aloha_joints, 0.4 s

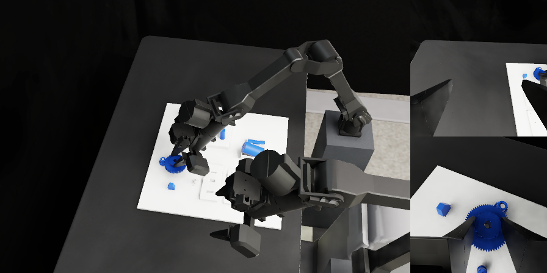R joints 24 122 84 -13 2 2, 497 -31 49, 60 23 -77, 37 -93 0, 29. L joints 0 69 74 -44 1 -1, 352 249 284, 78 -1 -63, 0 -100 2, 86. Camera 321 694 1096, 8 -61 -79, -99 -13 0
[0.008, 1.204, 1.292, -0.765, 0.017, -0.013, 1.00, 0.425, 2.122, 1.473, -0.225, 0.032, 0.036, 0.33]

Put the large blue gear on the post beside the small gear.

[0.008, 1.204, 1.292, -0.765, 0.017, -0.013, 1.00, 0.425, 2.132, 1.462, -0.206, 0.033, 0.036, 0.25]
